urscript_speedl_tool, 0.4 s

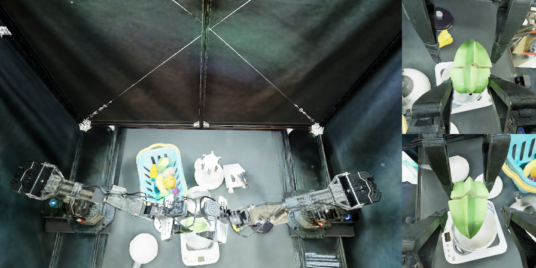R 15 1019 140, -79 61 -4, 10 18 98, 68. L -21 1027 137, 77 62 -15, -3 -21 -98, 40. Camera 1249, 2 90 44, 100 -2 0

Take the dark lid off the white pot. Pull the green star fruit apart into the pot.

speedl(in_tool([-0.002, 0.001, 0.002, 0.00, 0.00, 0.00]), a=5) # right
rq_move(7) # right
speedl(in_tool([0.000, 0.000, 0.000, 0.00, 0.00, 0.00]), a=5) # left
rq_move(153) # left
